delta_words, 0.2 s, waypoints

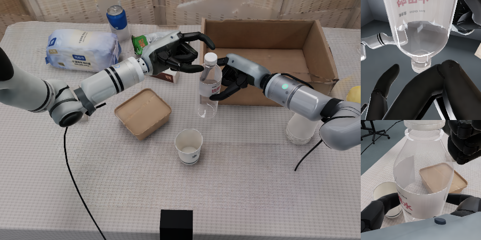R 49 563 460, -90 35 -26, -28 -1 96, 55, tips -1 97 122, -13 140 143, -18 80 87, -32 84 75, -49 86 65. L 36 466 466, 85 -38 -37, 40 0 92, 59, tips 21 86 129, 42 135 145, 31 82 79, 47 86 69, 60 82 58. Camera 729, -3 84 55, 100 4 0

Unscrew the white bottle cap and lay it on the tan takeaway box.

R right 0 tipaway 0 close 44t500499501i500500500 L right 12 near 5 tipaway 0 close 39t497506492i500489498
